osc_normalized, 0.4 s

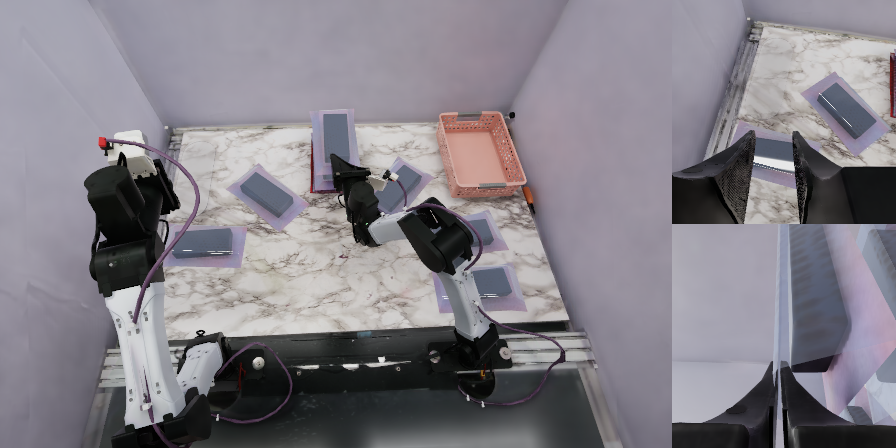R 514 5 152, 99 7 9, 9 0 -100, 2. L 285 365 369, 94 18 -30, 19 -98 1, 29. Camera -148 45 959, 49 -3 -87, -4 -100 1

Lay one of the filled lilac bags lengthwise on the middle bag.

[0.022, 0.001, -0.145, -0.008, 0.065, -0.003, 1.00, 0.000, 0.000, 0.000, 0.000, 0.000, 0.000, 0.31]
